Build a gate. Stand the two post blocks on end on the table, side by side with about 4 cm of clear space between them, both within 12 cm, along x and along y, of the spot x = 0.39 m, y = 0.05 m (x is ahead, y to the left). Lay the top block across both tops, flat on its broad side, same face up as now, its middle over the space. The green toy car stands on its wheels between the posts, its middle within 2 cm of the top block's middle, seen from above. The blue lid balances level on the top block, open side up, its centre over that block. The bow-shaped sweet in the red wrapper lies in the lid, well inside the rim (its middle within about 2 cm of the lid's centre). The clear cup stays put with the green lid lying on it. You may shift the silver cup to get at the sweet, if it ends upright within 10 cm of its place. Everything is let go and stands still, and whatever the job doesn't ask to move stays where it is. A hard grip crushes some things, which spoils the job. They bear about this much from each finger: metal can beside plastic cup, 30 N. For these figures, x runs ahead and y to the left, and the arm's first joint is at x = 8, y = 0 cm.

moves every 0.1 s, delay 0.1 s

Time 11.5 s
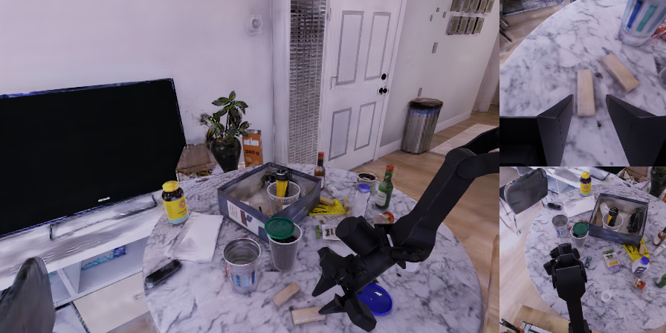C525 R531635344429570493489499599040

hold
R501504499
R502508499
R502510499
R501510500500499500500
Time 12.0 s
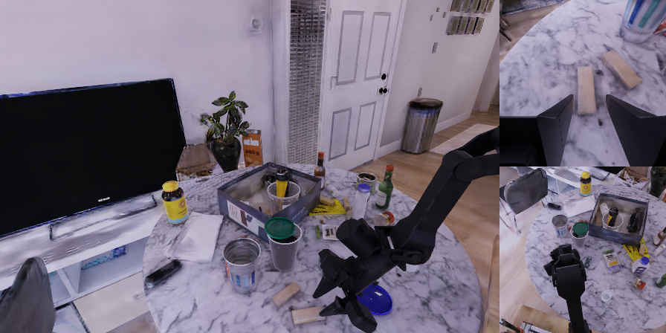C525 R532637344429570493489499599040

R501510499
R500509500
R499507499
R500507499
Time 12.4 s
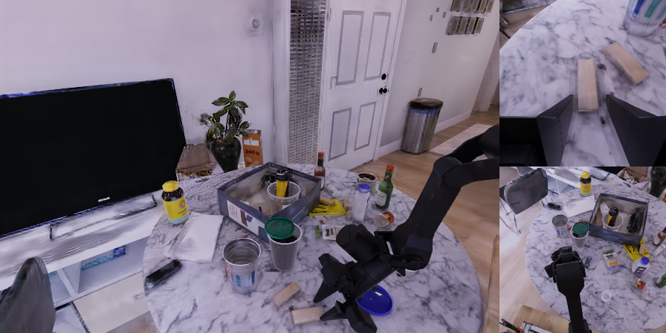C525 R532641344430571492489499599040

R500505500
R499503500
R499501500500500500477
R499501500500500500477
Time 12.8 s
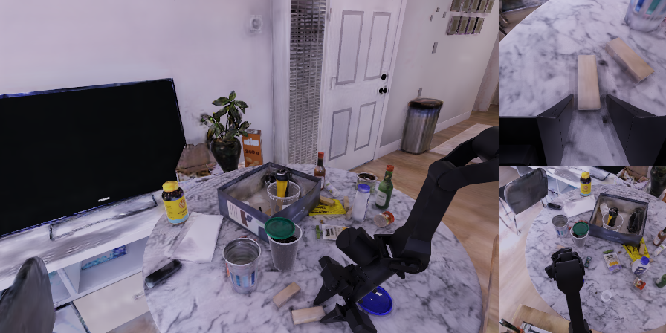C525 R532643344430571492489500599034

R499500500500500500489
R500500500500500500495
R499499500500499501495
R500500499500499500495
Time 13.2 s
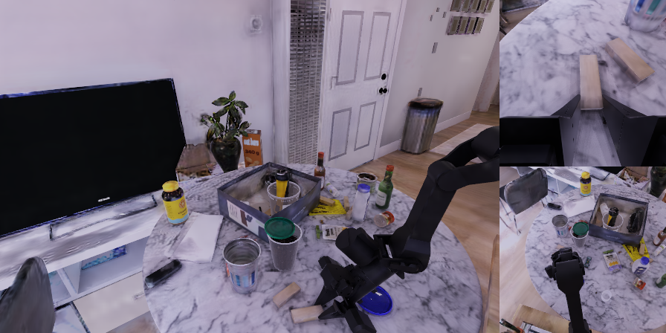C525 R532643344430571492489499599022

R500495500500500500505
R500490500
R500482501
R500477500
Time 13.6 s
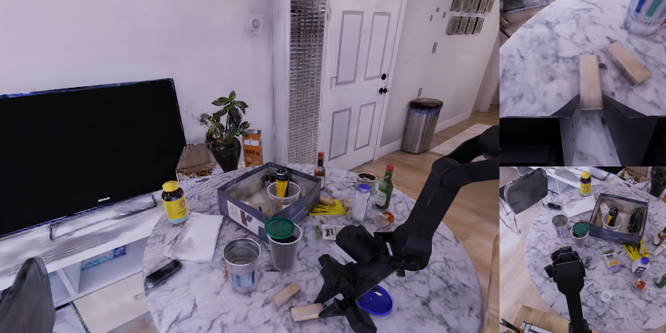C525 R532641344430571492488499599022

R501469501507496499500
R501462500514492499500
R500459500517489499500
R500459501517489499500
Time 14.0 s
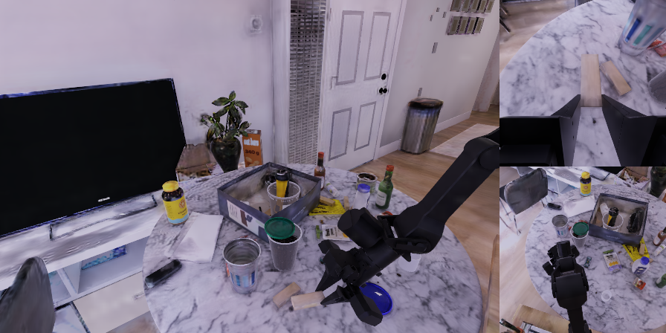C525 R532630344431572494483491598022

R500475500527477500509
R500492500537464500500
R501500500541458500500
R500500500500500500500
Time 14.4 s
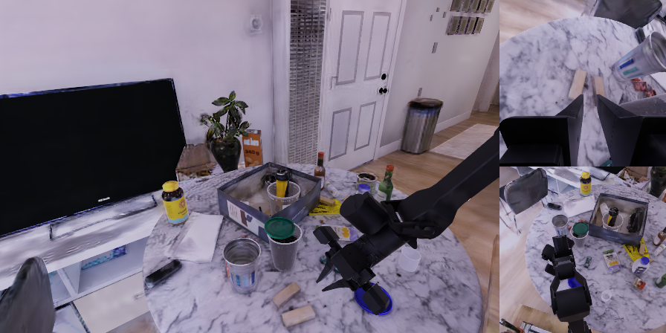C525 R532620344432573498448453572015

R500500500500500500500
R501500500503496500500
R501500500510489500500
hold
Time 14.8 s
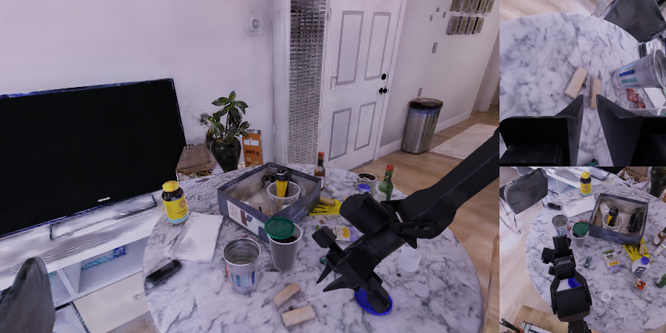C525 R532620344432574498442448563016

hold
hold
hold
R500500500500500500525
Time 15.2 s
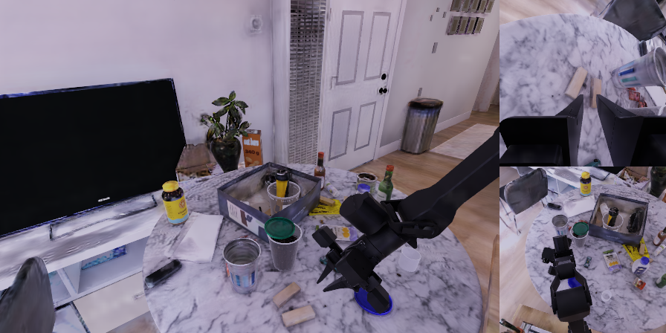C525 R533620344432574498442449564016

R499500500500500500525
R500500499500500500513
hold
hold
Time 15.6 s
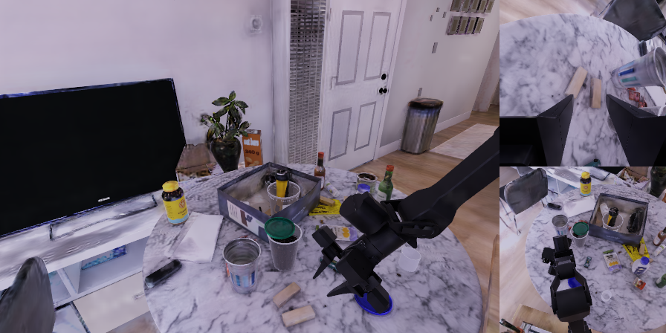C525 R532620344432574498442449564040

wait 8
R499502500498501500500
R494507500492505500500
R490514501483509500500
R488521501477513499500
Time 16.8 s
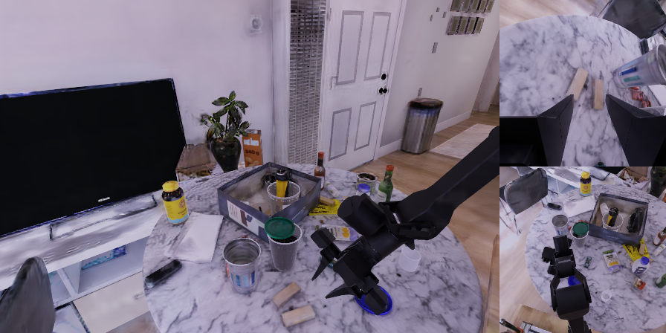C525 R531622344432573496445454570039

R487524501473515498500
R488525501472515498500
R490523501474514498500
R493519501479511498500
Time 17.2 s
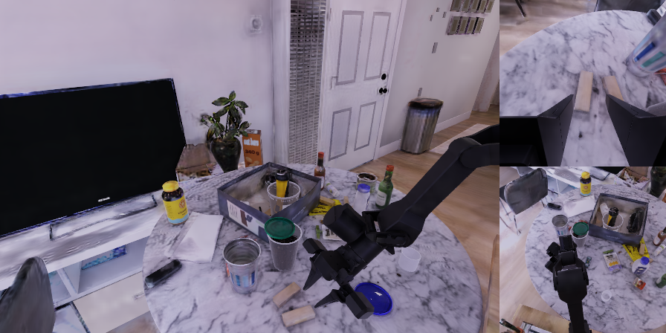C525 R527631345432572484462484591039

R495513501487507498500
R498505500495503499500
hold
hold
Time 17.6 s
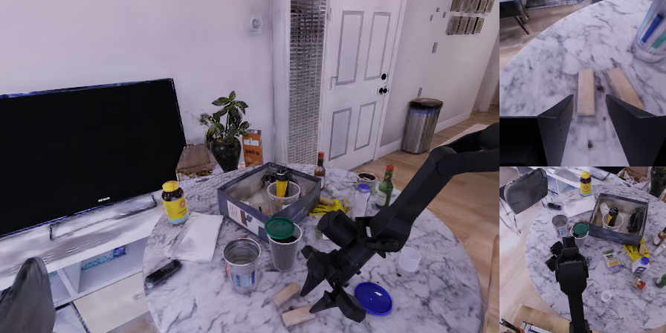C525 R525635345432570480471500596039

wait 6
R500504500
R500508500500501500500
R501510499500502500500
R500510498500503500500
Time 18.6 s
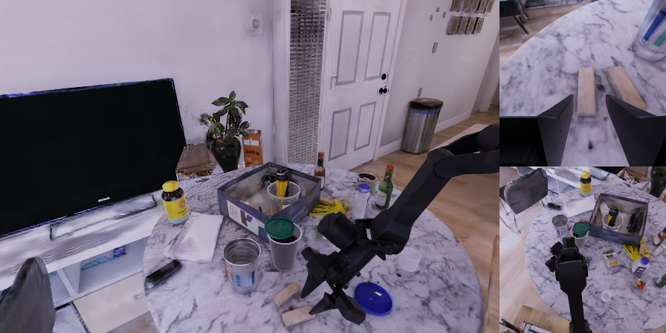C525 R525636345432570480471499596039

R501511499
R500511499
R500509500
R499506501
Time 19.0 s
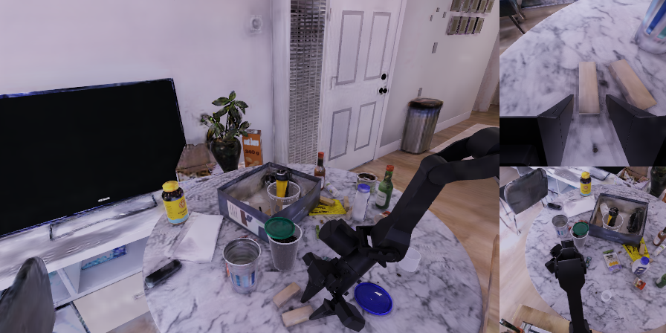C525 R525641344431570482474499597039

R500505501
R499503500
R499501500500500500477
R500501500500500500477
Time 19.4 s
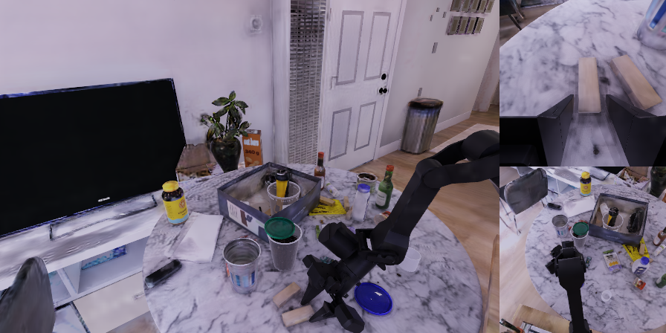C525 R525643344431570482474499597039

R500500500500500500489
hold
R500501500500500500495
R500500500500500500495
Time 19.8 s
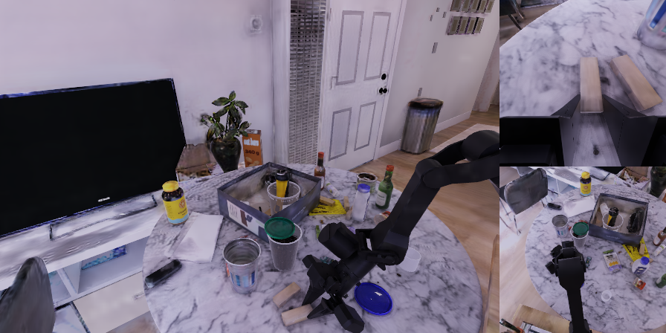C525 R525643344431570482474499597022

R500496500500500500505
R500490500
R500482500
R501477500
R495468493507496500500
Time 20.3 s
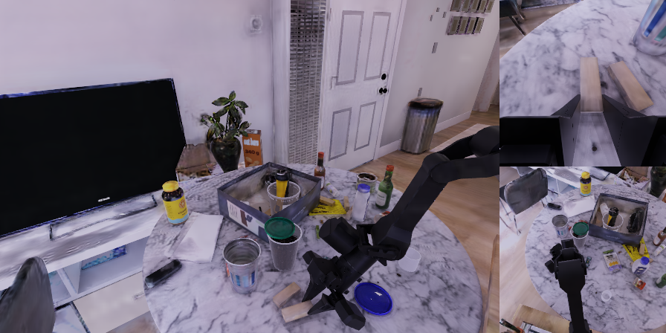C525 R525638344431570482474499597022

R490462487514492500500
R492474490527477504500
R498491497536465507500
R501501501541459508500
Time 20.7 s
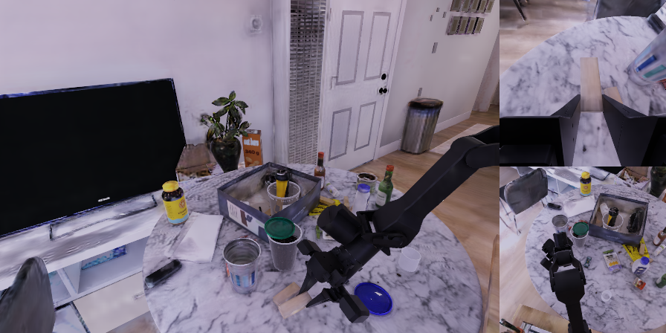C525 R523627341433572485454475585022

R500500501541459508500
R499499500541458509500
R499500500541458508500
R500500500541459508500
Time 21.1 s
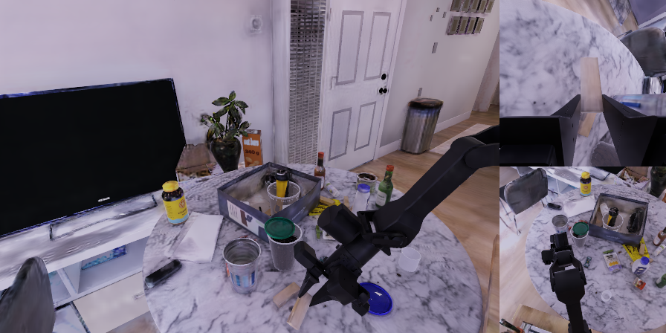C525 R523627342433572485427439531022

R499499500541459509500
R500501500525475505500
R500500500509491502500
hold
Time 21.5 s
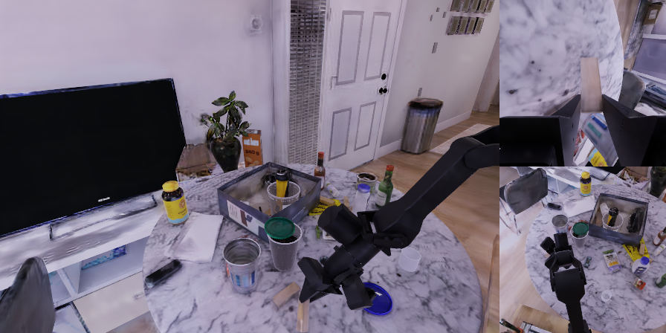C525 R523627342433572485437433460022

hold
hold
R501499503501500500500
R506498513506501500500
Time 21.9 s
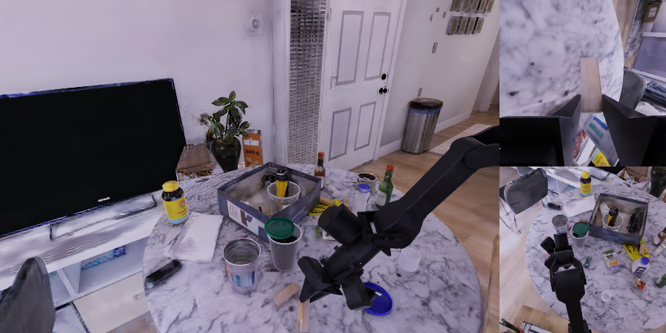C525 R523627342433572485437433461022

R511496528514501500500
R518495540520501500500
R524492548525502499500
R532491552527502496500
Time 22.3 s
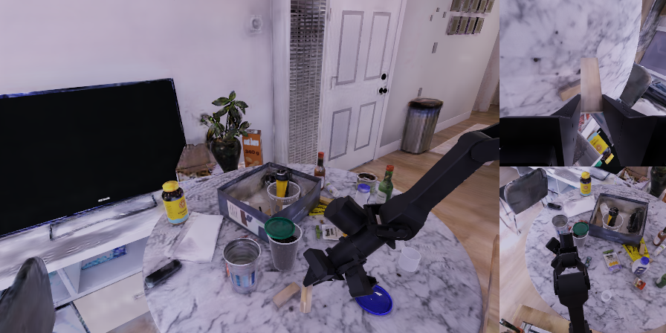C525 R528625354433574500437442449022

R536490553529502494500
R541491552529502491500
R542490546527502489500
R542491540524502489500
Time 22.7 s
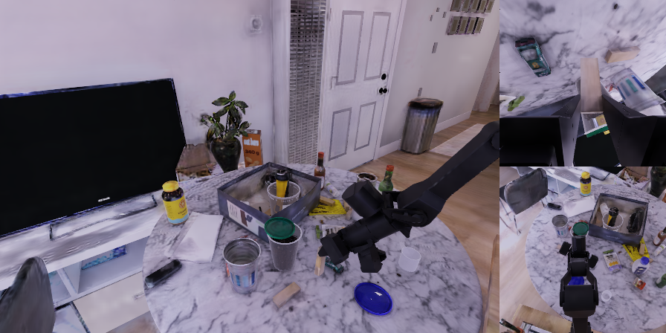C525 R543621374439574530432472432022

R537492533520502490500
R529494524515502491500
R518495514509501494500
R507498505503500497500
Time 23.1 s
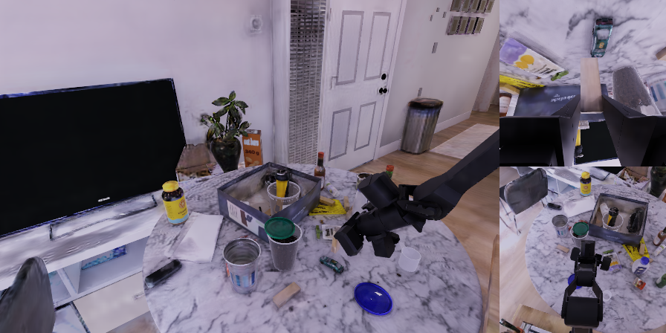C525 R556618386450571549429498430022

hold
hold
hold
hold
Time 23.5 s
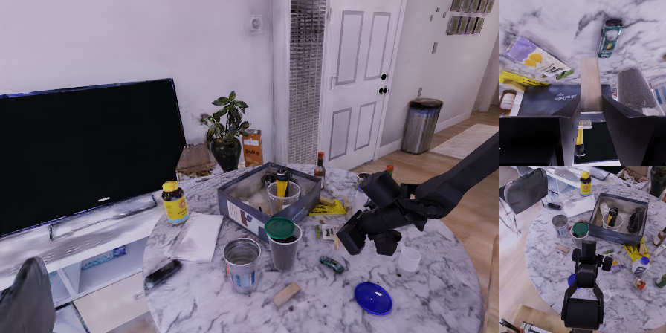C525 R557618387451571550429501430022

R500505500
R499508501
R499512500
R499512499
R500513500501500499500
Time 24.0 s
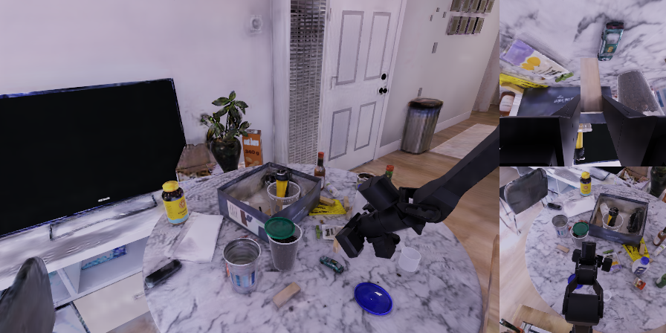C525 R557621387451571550429501430022

R500513500
R500512500
R500511500
R501510499
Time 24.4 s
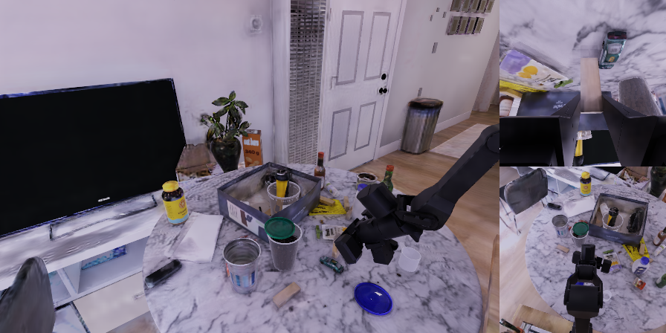C525 R556626387451571551429501430022

R501508500
R500506500
R500504500
R500502499500500500519
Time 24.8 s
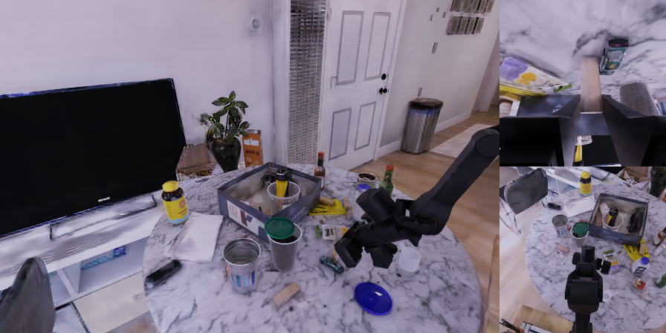C525 R556629387451571551429501430022

R501501500500500500519
R500501500500500500513
hold
hold
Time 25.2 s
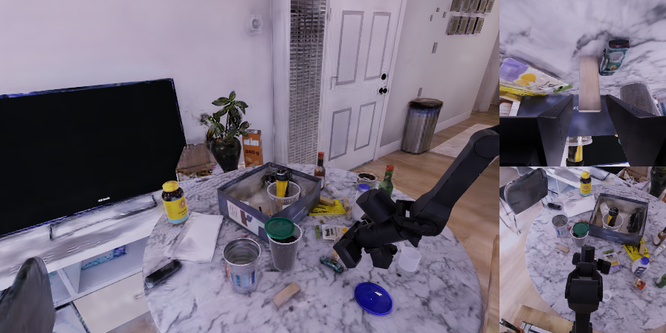C525 R556629387451571551429501430040

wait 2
R503492497
R506483494
R510469491500500500540
R512461487500500500540
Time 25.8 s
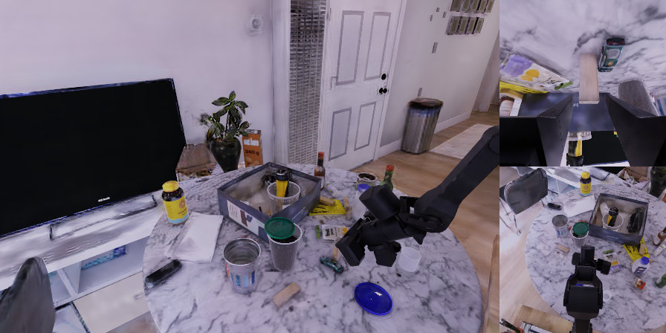C525 R558624386451571551429501429047

R496459485493501497532
R478459484487502494510
R469458482484503493500
R469458483484503493500
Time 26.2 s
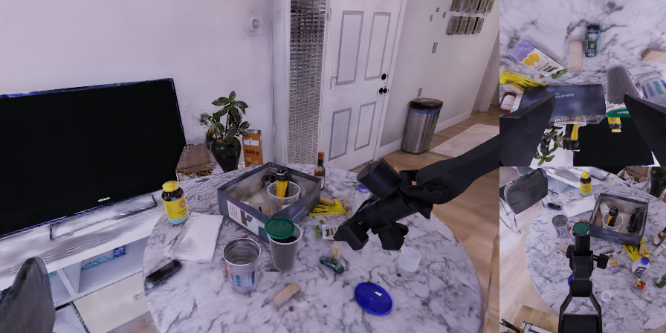C525 R554609380456579543428498431085

R481475490490502495500
R494491497497500498500
hold
hold
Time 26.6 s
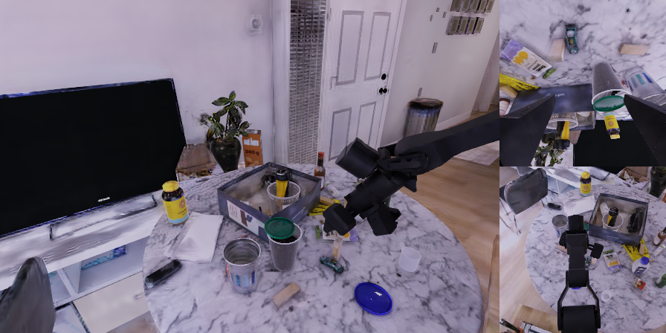C525 R548601376462586534426494433085

hold
hold
R496500499
R489504498498501499500
R479510496495502497500
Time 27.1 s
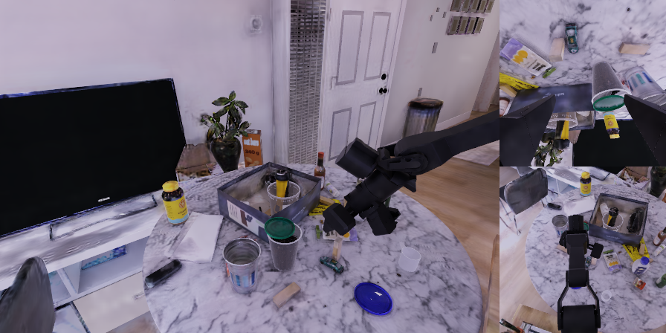C525 R547601376462586534426494433085

R470517493493502495500
R463524489492502494500
R459530486492503493500
R459536483492503492500
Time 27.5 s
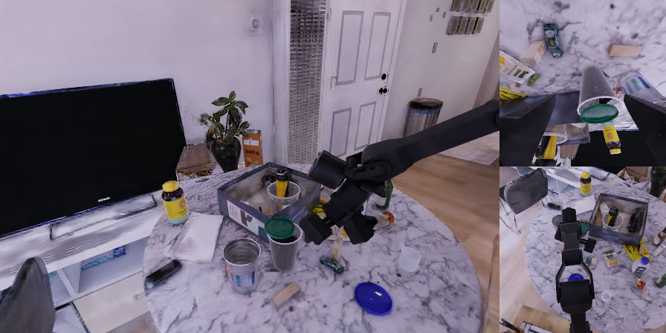C525 R535608373469591528424494436085

R462540480492504492500
R467542478493504492500
R472541478495503493500
R479538480496503493500
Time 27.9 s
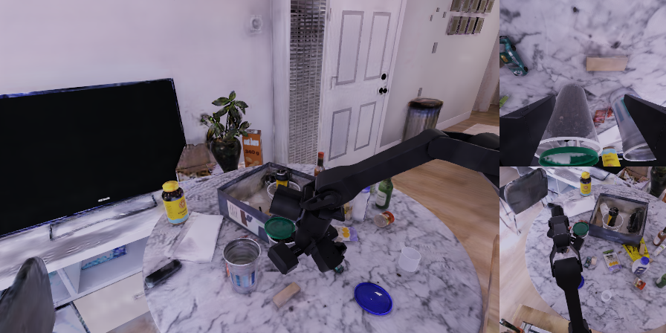C525 R522622365480596521420496440085

R486530484497503494500
R492518490498502497500
R497507496
hold
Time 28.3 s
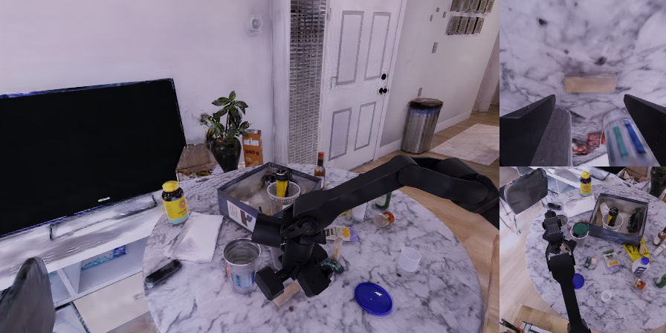C525 R516635359488598517418500443085

hold
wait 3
R500504500
R500508500500499500500
R500511499
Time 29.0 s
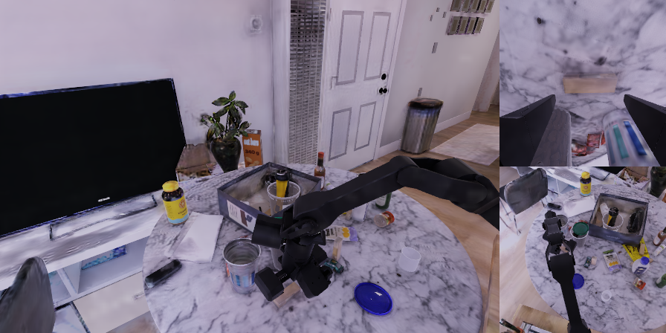C525 R516636359488598517418500443085

R500510499500498500500
R500511499
R500511500
R500509499
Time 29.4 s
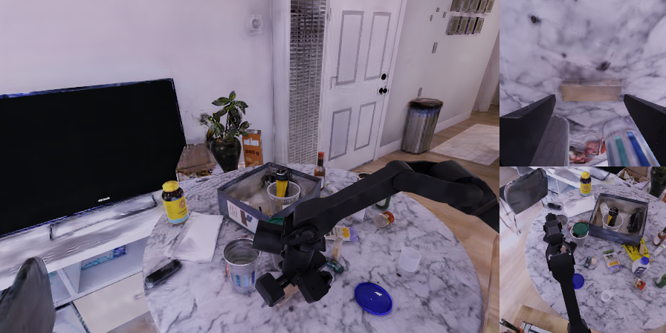C525 R516640358487598517419500441085

R500508499
R500505500
R500504500
R500502500500500499482
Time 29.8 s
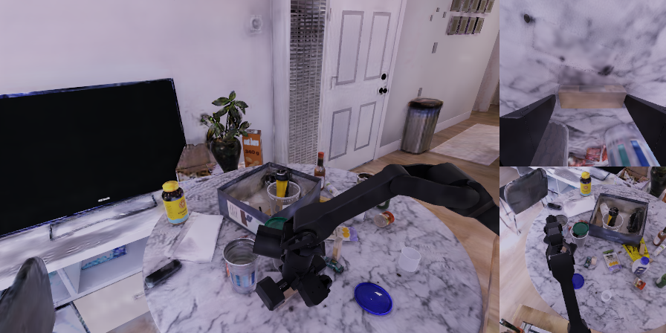C525 R516642358487598517419500441085

R500501500500500500482
R500500500500500500492
R500501500500500500495
R499499500500500500495
